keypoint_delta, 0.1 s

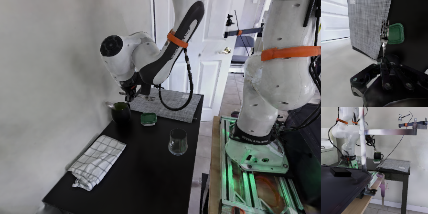R -141 373 658, 0 80 60, -16 59 -79, 7. Camera 572, -2 56 83, 100 3 0

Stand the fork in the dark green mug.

R482490507481480517472473533
